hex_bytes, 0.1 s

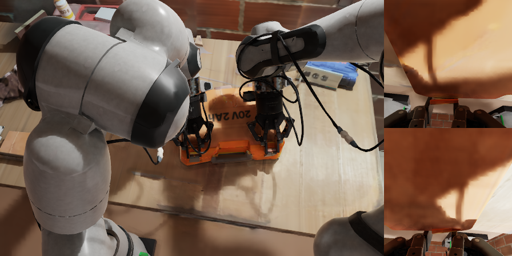R 172 833 433, 6 73 -68, 100 0 9, 31. L -59 826 424, 7 74 -67, 99 0 11, 32. Camera 915, -7 85 53, 100 8 0

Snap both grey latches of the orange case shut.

7C680A7C37FC8A08066527B78087DB7EE89B80566D
